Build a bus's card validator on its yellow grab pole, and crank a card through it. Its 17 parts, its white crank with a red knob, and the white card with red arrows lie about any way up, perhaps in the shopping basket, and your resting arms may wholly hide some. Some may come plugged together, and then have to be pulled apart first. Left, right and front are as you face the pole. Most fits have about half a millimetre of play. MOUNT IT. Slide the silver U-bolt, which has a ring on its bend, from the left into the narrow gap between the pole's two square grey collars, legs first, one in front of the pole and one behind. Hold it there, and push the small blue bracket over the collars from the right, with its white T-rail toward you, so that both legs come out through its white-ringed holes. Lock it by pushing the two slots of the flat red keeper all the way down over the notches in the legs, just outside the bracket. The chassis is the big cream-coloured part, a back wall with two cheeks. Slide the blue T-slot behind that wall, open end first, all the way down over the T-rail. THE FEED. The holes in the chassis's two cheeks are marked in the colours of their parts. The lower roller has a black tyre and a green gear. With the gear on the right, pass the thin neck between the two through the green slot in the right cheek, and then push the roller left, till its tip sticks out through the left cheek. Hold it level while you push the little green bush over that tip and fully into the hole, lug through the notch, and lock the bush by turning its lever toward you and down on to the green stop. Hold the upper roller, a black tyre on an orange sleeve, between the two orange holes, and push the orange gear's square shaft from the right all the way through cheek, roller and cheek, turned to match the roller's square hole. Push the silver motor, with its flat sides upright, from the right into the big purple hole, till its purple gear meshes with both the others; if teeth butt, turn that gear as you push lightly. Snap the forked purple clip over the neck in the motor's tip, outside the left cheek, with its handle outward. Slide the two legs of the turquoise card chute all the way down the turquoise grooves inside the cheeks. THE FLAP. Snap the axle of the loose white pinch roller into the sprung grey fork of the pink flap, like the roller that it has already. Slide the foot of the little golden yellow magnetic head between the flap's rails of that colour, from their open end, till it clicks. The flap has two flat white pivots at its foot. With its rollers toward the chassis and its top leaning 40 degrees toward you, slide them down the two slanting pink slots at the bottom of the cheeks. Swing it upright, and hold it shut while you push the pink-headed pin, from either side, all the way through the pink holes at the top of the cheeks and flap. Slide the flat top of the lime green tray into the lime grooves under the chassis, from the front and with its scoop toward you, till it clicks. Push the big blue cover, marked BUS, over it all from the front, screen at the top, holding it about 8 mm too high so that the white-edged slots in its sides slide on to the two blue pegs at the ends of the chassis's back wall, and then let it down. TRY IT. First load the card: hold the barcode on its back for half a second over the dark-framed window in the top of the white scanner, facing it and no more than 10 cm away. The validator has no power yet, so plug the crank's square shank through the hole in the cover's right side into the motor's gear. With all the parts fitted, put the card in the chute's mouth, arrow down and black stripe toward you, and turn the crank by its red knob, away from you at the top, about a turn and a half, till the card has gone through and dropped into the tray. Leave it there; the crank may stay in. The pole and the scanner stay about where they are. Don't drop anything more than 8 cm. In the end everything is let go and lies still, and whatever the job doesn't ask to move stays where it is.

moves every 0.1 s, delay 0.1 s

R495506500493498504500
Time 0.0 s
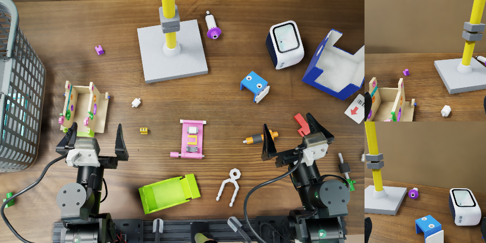C573 R559672304477499597597494523103 L448677302503505600600500497104

R489512500487496508500
R484513499482495511500
R483504497483495513500
R485500497483497513500
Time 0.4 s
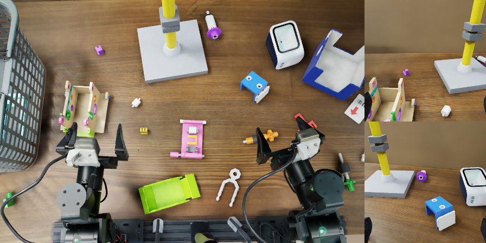C573 R555681304471518594596506528103 L448677302503505600600500497104

R485501497482498513500
R484503496481499513471
R484503495481500512471
R485503495481501511485
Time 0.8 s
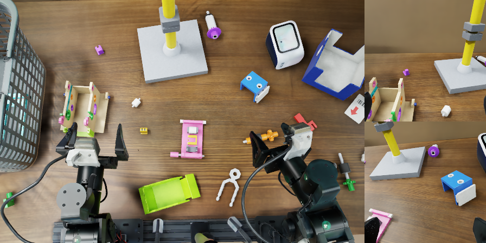C573 R550687302465538586593523528075 L448677302503505600600500497104

R485502495481502510500
R485503494481503509500
R485503494480504509500
R486503493480505507500
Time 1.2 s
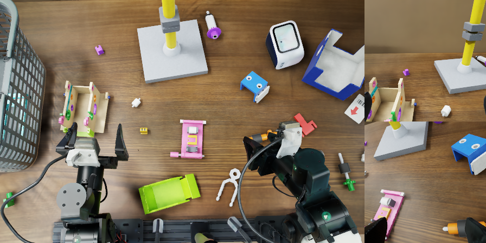C573 R545694298462557573591535520074 L448677302503505600600500497104

R486503493480506506500
R486503492481506505500
R487503491481507504500
R488503490480508502500
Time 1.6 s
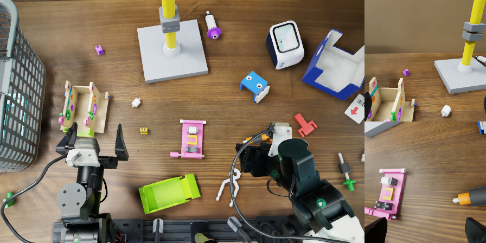C573 R541700293463574556591541507074 L448677302503505600600500497104

R487503490481508500500
R488503491481509499500
R489504490482509497500
R489504489483510496500
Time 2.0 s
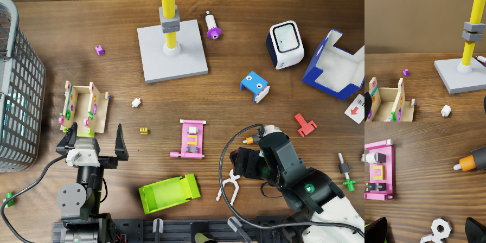C573 R539706287469588536593536491074 L448677302503505600600500497104

R489504489483510494500
R491504489484511492500
R491504489485512491500
R492505489488511490500
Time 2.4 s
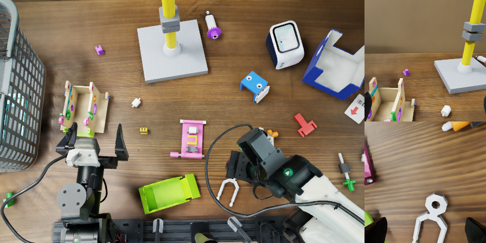C573 R537711280482597515595521477074 L448677302503505600600500497104

R493505491490511490500
R495503495493509491500
R495502499496508493500
R495502500499506495500
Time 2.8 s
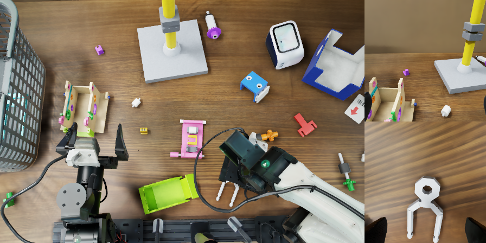C573 R536715275493600503594507468074 L448677302503505600600500497104

R496502501500504495500
R497502501500503495500
R497502501499503495500
R496502501500503496500
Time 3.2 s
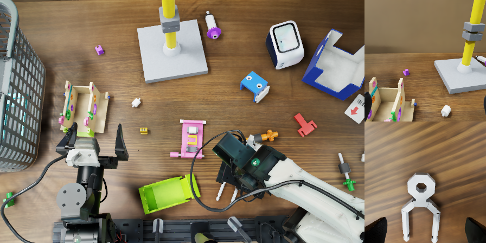C573 R537717273499600499593501464074 L448677302503505600600500497104

R496501502500502497500
R496499504502501498500
R495497505
R495496506
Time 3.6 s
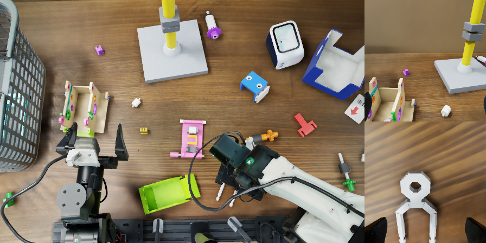C573 R537719272501600497593498463074 L448677302503505600600500497104

R495496506
R495496506
R497497505
R499498503
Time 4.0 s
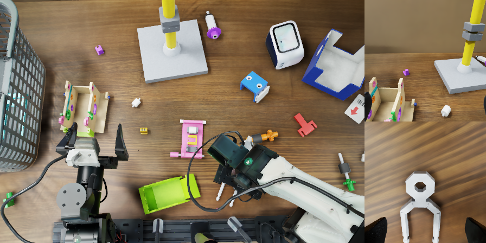C573 R536718273501600499593498463074 L448677302503505600600500497104

hold
hold
hold
hold
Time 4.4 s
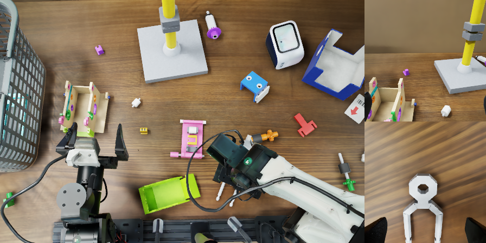C573 R536718274502600500593498463074 L448677302503505600600500497104

hold
R497504495494501503500
R496508492489501505500
R494510489486501507500
R495506491489500507500
R494505492490500507500
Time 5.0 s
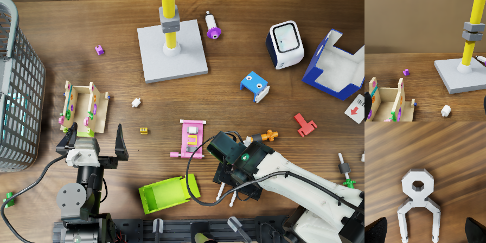C573 R535720271500599490592496462074 L448677302503505600600500497104

R494505492491500508500
R494506492490500508500
R494506491489500508500
R495508490489500507500
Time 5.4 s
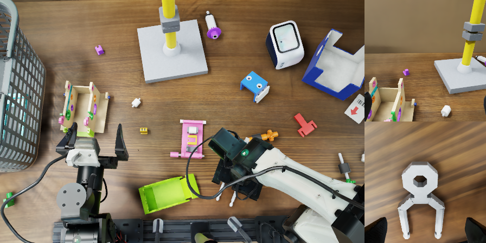C573 R534722270496598482592496461074 L448677302503505600600500497104

R496506492491500507500
R497503494494500506500
R499502495496500504500
R499502496497500503500
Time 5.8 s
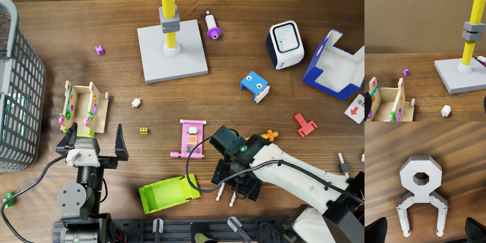C573 R533723268493597477592497462074 L448677302503505600600500497104

R500502496498500503500
R500502497498500503500
R502502496
R503502496
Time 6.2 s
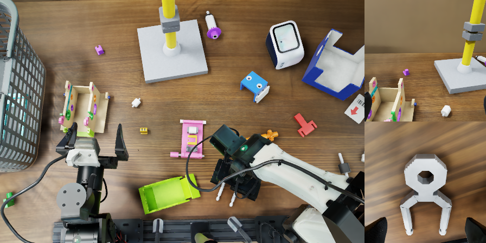C573 R532723268491597476592499462074 L448677302503505600600500497104

R502501497
hold
hold
hold
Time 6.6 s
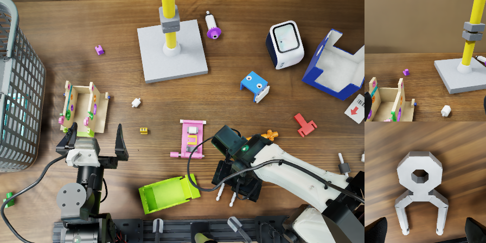C573 R533723267491596474592499462074 L448677302503505600600500497104

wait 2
R499503499
R499505498
R499506497
R499507497
R499508496
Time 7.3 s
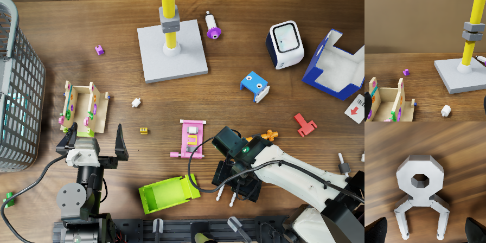C573 R532725268489596476592501462074 L448677302503505600600500497104

R500509495
R501507494497500497500
R501505494497500497500
R500503495
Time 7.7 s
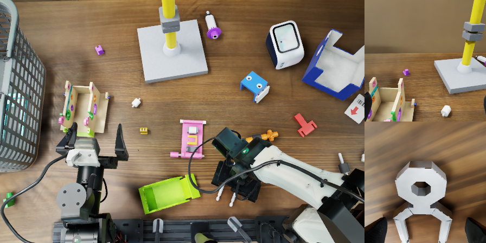C573 R533726268489596476592501462074 L448677302503505600600500497104

R500503495
R500503495
R500503495
R500503495
R500503495
R500502496
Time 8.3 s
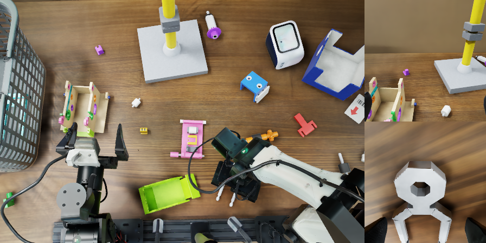C573 R533726268490597476592500461074 L448677302503505600600500497104

R500502496
R499502496
R499502496
R499502496
R499502496498499499460
R499502496498499499460
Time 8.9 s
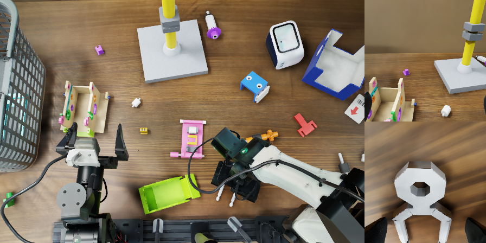C573 R532727267490596475592500461054 L448677302503505600600500497104

R500502497499500500460
R500502499500500499460
R500502498500500499460
R500502499500500499460
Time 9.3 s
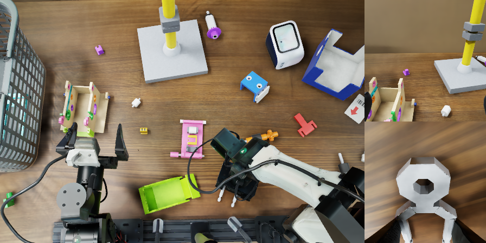C573 R532727267490596475592499461047 L448677302503505600600500497104

R501502499
R501502499
R501502499
R501502499
R501502499
R501502499
R501502499
R501502499
R501502499
R501502499
R501502499
R501502499
R501502499
R501495499
R500488499
R496479508504494501490 L509502501496506498500
R490472519509488504490 L518504503492512496500
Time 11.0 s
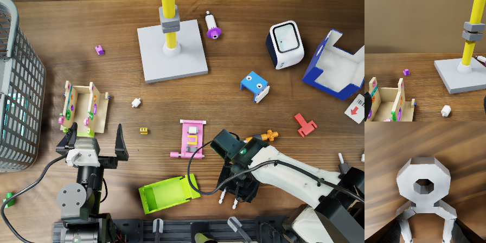C573 R534726264494595471592494462047 L448677302503506600600500497104

R483470531514482507490 L526503503489517494500
R484472533515478506490 L530494503491519492500
R487476532515476505490 L531487502493520491460
R488477532516476504490 L532488502493520490460
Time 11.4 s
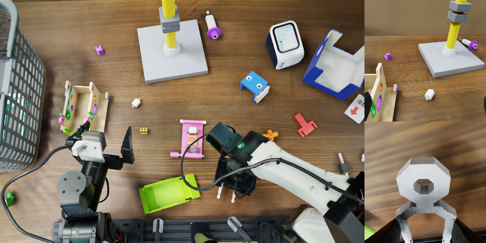C573 R529718272492597479597503478047 L455683304520522595598491482082

R489478531515475503490 L531486501493520489460
R489479531515475502490 L531485501493520488469
R489479531515474501490 L530485501493520487481
R490480530515474500490 L530484501493519486500
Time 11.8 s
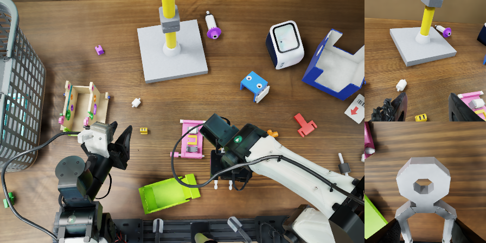C573 R525713279493599489600507501047 L464684304540531586591476467034

R490479530515474500490 L528484501493519486500
R490479530515475499490 L528483501493518486500
R490478530514475498490 L527483501493518485500
R490478530514475498490 L526482501493518485500
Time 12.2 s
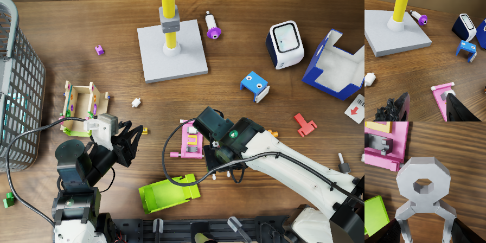C573 R521709286494600498597506525047 L471685304557535574581459457034

R490477531515474498490 L526482501492518484500
R490477530515474497490 L525481501492518484500
R490476529515474496490 L524481501492518483500
R490476529514475496490 L523482500492518483500
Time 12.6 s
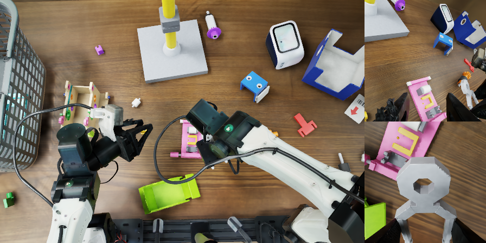C573 R518704293495600508588501547047 L478686305573535559566441454034

R490475529514475495490 L522482500492517483500
R490474529514475495490 L521482501492517483500
R490474528514477495490 L520483501492516483500
R492476525513479495490 L518484500493515485500
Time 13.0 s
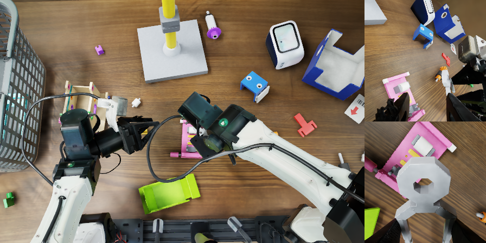C573 R514699299496598517575492565047 L483685307584529545550426455034

R494478522512482495490 L516485499494513487500
R496482516509487496490 L512485499498510490500
R496483515508490496490 L512486500499509492500
R496483514508491497490 L512488500498508493500
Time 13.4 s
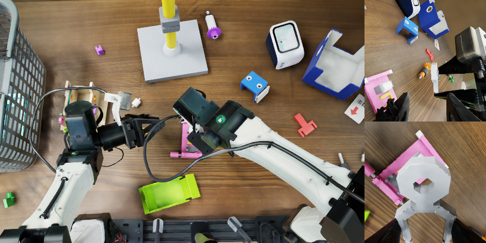C573 R513697302497597522565485575047 L486684307590523537538418457034

R495483515508491497490 L512489501498507493500
R496482515508491498490 L512489501498507493500
R495482515508491498490 L512491500497507494500
R496482514508492498490 L511492500497506494500
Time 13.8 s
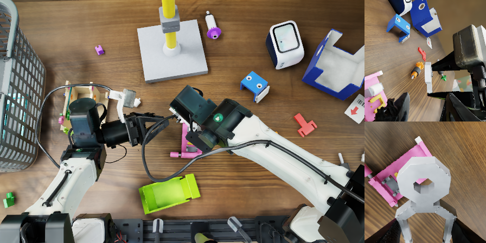C573 R512695304497597526558481579047 L489684307593520532532415458034

R496484513507494499490 L508490501499505495500
R497486511506496499490 L505491500499504496500
R497487510505498500490 L504493499500504498500
R497487509505498500490 L504492500502503498500
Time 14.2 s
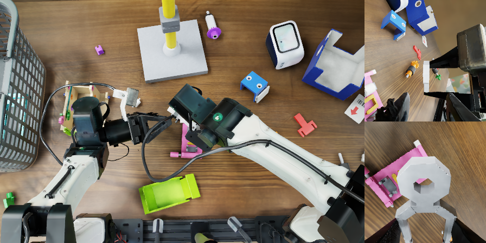C573 R511694305498596527555478581047 L490684307594518530529413460034

R497487509505499501490 L504492500502503498500
R497487508504499501490 L503492500502503498500
R498489507504499500490 L502494500501503499500
R500493504 L502495501
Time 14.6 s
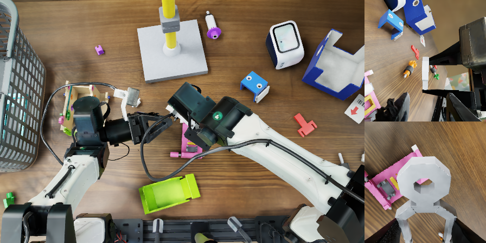C573 R510692307497595530554476581047 L491683307594516528527413459034

R501496502 L501497501
R501498500
R500498500
hold
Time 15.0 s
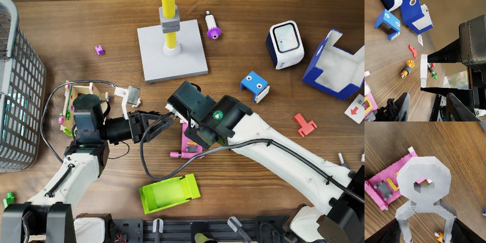C573 R510691307498595531554475581047 L491682307595516527526413458034

hold
hold
hold
hold
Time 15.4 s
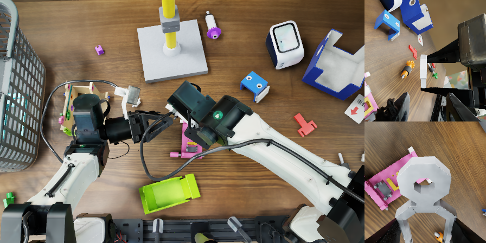C573 R510691307498595531554475581047 L491682307595516527527414457034

hold
L505502502500499500500
L509504503501498499500
L511506503499497499500
L506512500493496500500
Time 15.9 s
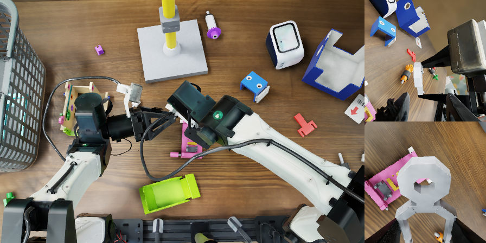C573 R510691307498595531554475581047 L494679309596512527525418449034

L504515499490495500500
L504513500493495500500
L506514500494495500500
L506515500493495500500
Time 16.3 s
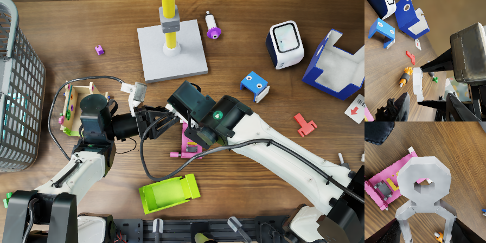C573 R510691307498595531554475581047 L496680309595512528525416451034

L505515500493495501500
L502513499493495501500
L500511498495495501500
L499510498496496500500
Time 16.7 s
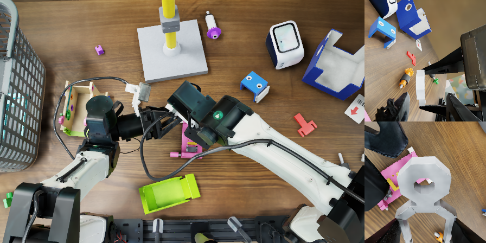C573 R510691307498595531554475581047 L498682310595513529526415453034

L498510498495497500500
L498510497495497501500
L498510497495497501500
L498507498496497501500
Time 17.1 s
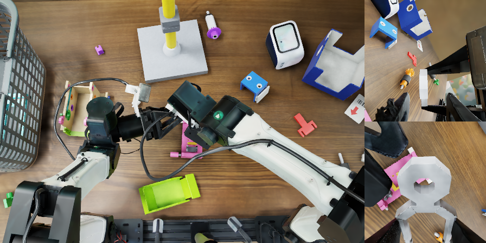C573 R510691307498595532554475581047 L498683310594514530527415455034

L499503499
hold
hold
L500498499
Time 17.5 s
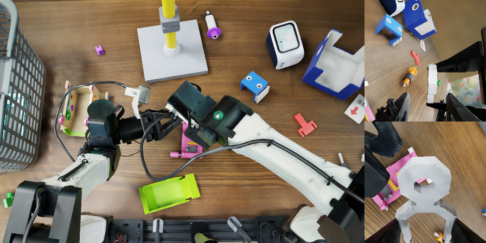C573 R510691307498595532554475581047 L497685310594515532528414458034

L500498499
L500498499
hold
hold
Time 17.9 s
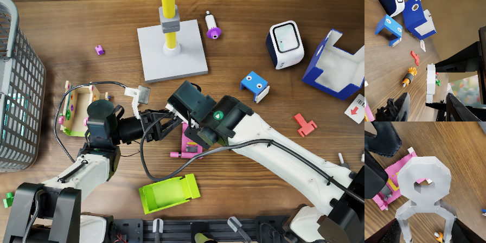C573 R510691307498595532554475581047 L497684309594515532528414458034

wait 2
L505500501
L508501502
L509501504
L505502506
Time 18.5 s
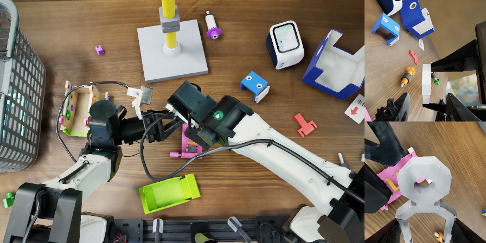C573 R510691307498595532554475581047 L500684309594514531527414456034

L505504507
L506503508
L508503508
L507502509
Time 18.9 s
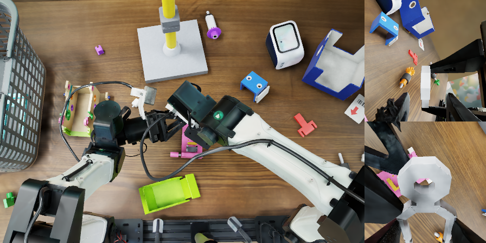C573 R510691307498595532554475581047 L502685309594515530527414457034

L504501509
L502500509
L501499509
L501498508
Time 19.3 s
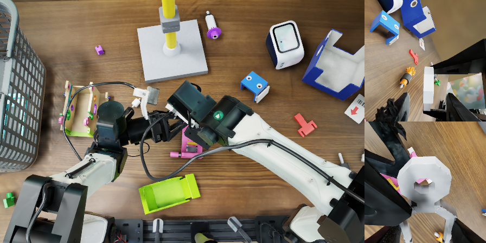C573 R510691307498595532554475581047 L502685309594515531528414458034

L501498508
L501498508
L501497507
L501497505
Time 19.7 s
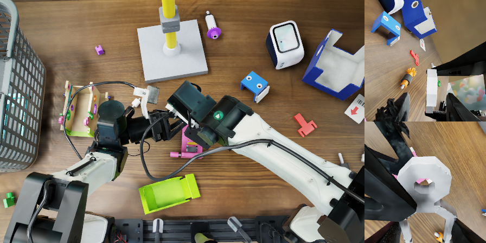C573 R510691307498595532554475581047 L502686310594515531528414458034

L500498503
hold
hold
hold
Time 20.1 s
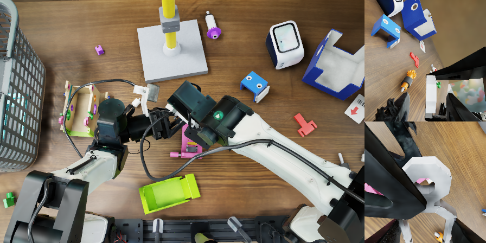C573 R510691307498595531554475581047 L503685311594515532528414458034

hold
L500500500501500499466
L500500500501500499466
L500502499499501500490
L499503499499500501493
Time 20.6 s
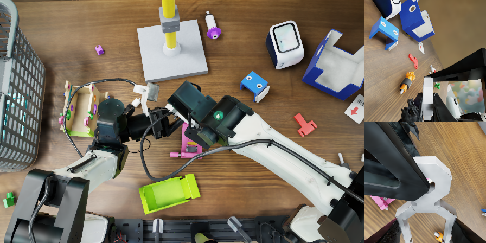C573 R510691307498595532554475581047 L503684311594514532527414456008

L499502499499500500493
L499502499499500500493
L499502499
L500502499
L500502499
L500502499
L500502499
L500502499
L500502499
L500502499
L500502499
L499502499
L499502499
L500502499
L500502499
R500500500500500500514 L500502499
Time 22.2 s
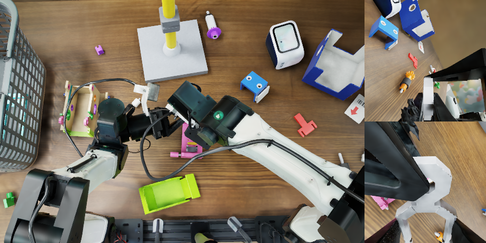C573 R511691307498595531554475580047 L503684311594514531527414457008

R500500500500500500511 L500502499
R500500500500500500509 L500502499
L500497500
L500495500
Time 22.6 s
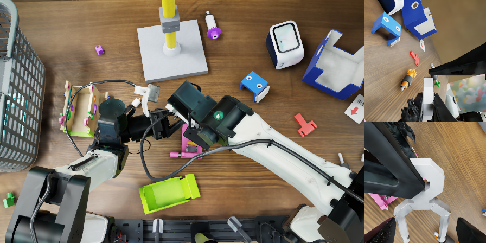C573 R510691307498595531554475581058 L503686311594515531527413459008

L500495500
R500493498 L500495500
R501486495 L500495500
R501473491 L500495500
R502463488 L500495500
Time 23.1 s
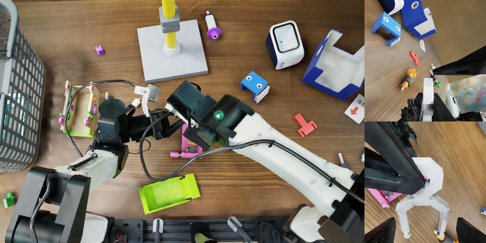C573 R511688306498595530552475581058 L503686311594515531527413459008

R500471492 L500496500
R500485497501503502500 L500497500
R502499499
R504503499499503499500
